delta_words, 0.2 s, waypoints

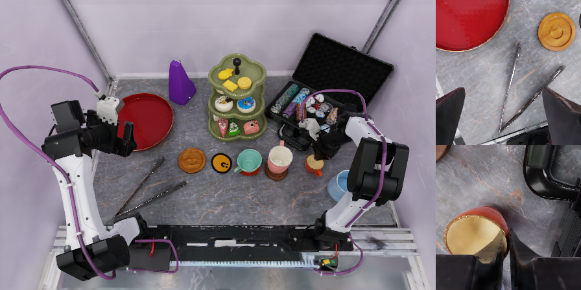R 341 907 456, -41 90 14, 51 10 85, 6. L -317 683 409, 25 71 66, 94 0 -35, 87. Camera 954, -3 87 49, 100 3 0

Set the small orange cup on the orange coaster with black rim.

R right 1 up 22 tipaway 0 close 6 L right 0 tipaway 0 open 1
